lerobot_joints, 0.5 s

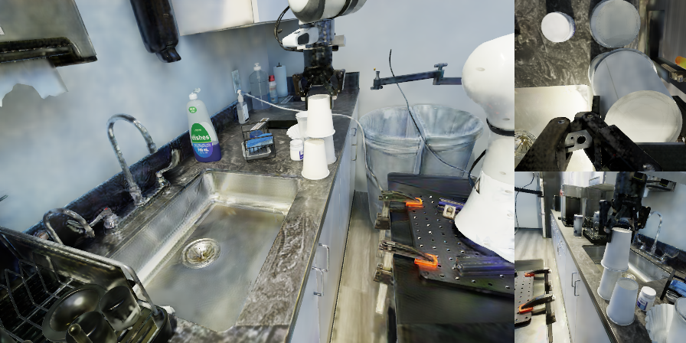R joints 104 22 -131 -141 19 124 -127, 401 -191 210, 0 0 -100, -100 7 0, 67. Camera 277 564 431, 37 -80 -48, -93 -35 -14
{"j1.pos": 104.0, "j2.pos": 21.9, "j3.pos": -131.0, "j4.pos": -140.6, "j5.pos": 19.2, "j6.pos": 124.2, "j7.pos": -127.2, "grip.pos": 76}

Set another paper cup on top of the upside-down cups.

{"j1.pos": 101.0, "j2.pos": 16.5, "j3.pos": -129.6, "j4.pos": -138.8, "j5.pos": 15.3, "j6.pos": 127.2, "j7.pos": -126.9, "grip.pos": 76}
